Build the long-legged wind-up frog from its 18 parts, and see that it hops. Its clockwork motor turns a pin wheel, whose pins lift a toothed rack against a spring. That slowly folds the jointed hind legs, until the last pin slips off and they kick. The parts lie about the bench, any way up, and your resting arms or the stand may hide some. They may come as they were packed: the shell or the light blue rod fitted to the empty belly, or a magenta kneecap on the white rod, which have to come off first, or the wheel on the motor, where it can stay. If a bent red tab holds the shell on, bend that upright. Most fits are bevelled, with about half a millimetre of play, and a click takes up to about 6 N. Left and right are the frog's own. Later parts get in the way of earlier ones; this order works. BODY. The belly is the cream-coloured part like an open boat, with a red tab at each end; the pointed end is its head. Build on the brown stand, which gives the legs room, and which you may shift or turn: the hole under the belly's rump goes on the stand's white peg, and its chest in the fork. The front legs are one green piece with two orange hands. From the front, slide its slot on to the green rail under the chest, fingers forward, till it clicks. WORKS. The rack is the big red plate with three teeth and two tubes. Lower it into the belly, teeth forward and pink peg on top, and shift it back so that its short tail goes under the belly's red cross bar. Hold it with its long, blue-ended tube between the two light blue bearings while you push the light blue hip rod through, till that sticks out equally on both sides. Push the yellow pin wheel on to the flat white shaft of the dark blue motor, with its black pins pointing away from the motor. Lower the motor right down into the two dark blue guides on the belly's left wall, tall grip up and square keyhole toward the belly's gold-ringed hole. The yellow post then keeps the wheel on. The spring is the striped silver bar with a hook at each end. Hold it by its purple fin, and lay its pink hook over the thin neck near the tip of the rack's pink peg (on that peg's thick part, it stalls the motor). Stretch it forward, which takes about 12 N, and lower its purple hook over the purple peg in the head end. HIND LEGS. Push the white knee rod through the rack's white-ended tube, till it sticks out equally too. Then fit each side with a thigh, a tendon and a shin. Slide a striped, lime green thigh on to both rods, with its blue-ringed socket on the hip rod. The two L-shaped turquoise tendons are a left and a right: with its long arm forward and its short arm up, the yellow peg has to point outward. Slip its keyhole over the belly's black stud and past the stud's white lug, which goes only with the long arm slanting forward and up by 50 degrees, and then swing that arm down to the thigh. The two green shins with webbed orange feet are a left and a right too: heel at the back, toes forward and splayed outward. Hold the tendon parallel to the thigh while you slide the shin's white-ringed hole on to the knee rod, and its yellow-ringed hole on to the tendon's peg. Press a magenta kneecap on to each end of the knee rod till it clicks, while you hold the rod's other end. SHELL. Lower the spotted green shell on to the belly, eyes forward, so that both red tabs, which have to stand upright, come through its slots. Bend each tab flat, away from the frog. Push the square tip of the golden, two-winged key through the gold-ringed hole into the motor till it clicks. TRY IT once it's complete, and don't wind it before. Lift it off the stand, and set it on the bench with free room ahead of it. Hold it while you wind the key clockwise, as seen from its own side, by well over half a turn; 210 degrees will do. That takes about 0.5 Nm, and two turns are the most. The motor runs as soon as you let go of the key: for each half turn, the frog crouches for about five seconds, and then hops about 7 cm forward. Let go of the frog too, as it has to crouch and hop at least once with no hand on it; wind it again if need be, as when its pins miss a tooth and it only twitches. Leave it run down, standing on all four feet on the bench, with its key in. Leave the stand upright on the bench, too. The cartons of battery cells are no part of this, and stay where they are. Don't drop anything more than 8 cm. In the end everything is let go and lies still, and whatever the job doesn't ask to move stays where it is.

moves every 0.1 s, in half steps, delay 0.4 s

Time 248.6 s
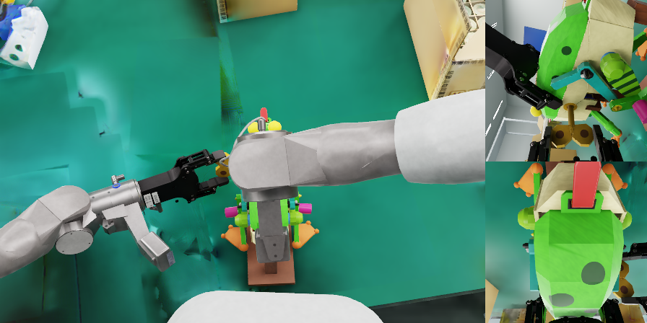C561 R498707362500586550400501498060e567610313 L480713363592509537501597475053e383660286

L509500497
L509500497
L504500499
L500500500
hold
hold
L502500498500500500515
L502500498500500500515
L502500498500500500512
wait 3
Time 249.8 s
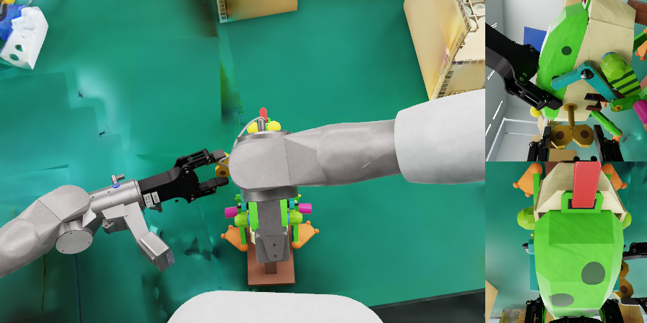C561 R498707362500586550400501498060e567610313 L481713363593509537501597474060e383660286

hold
L477498492
L454496483
L433504488484500496465
L426508495469502489465
L438518511454502485476
L453528519442504483493
